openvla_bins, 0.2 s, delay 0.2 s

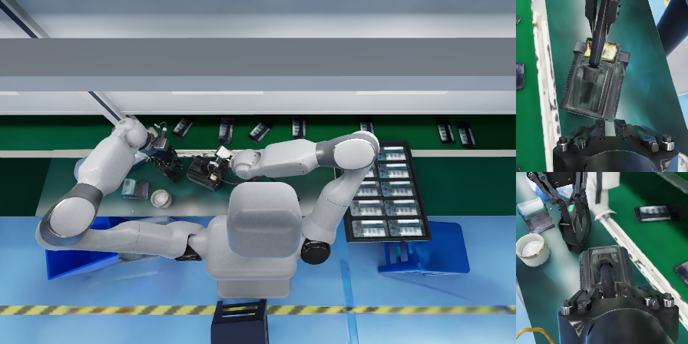R -205 -15 1071, -58 5 82, 43 -83 35, 20. L -342 -24 1083, 30 36 88, -18 93 -32, 12. Camera 1188, 0 -32 -95

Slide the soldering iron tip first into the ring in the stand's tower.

126 128 129 128 128 128 0 128 128 128 128 128 128 33
